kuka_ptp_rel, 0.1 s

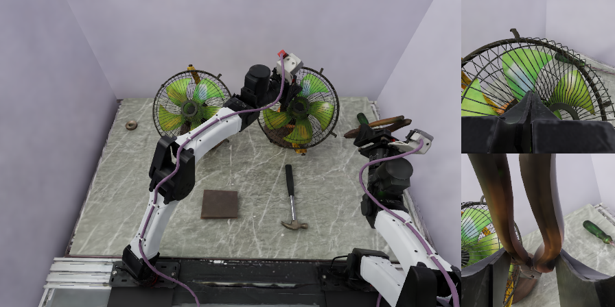R joints -6 55 21 43 8 26, 348 -353 260, 95 -25 16, -16 -88 -45, 46. L joints -39 132 121 6 16 2, 500 -159 285, 56 -82 -6, -83 -56 -2, 0. Camera -162 24 872, 57 4 -82, 2 -100 -3

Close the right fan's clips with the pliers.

R: PTP_REL {A1 0.17, A2 0.42, A3 -0.04, A4 0.47, A5 0.17, A6 0.02}
R: GRIP(0.0)
L: PTP_REL {A1 0.01, A2 -0.04, A3 -0.14, A4 0.18, A5 0.02, A6 -0.12}
